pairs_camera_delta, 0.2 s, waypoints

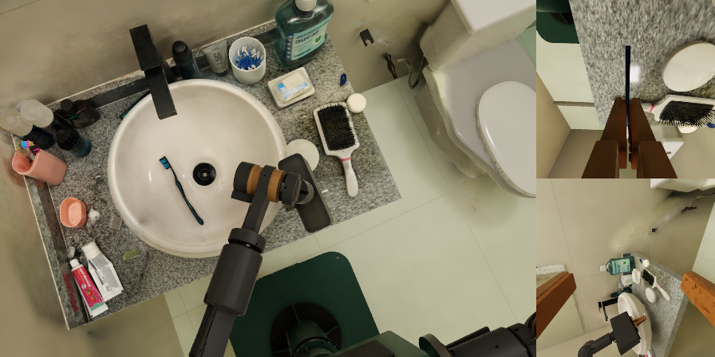R 521 65 826, -35 -78 51, 14 50 86, 72. L 97 36 1009, 22 7 97, -39 -91 15, 1. Camera 1122, 0 -16 -99

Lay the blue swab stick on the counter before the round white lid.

R: position x=+0 y=+0 z=+0 | L: position x=+19 y=+7 z=+56 rotation rx=-1.2 ry=+2.3 rz=+7.8 grip=-1
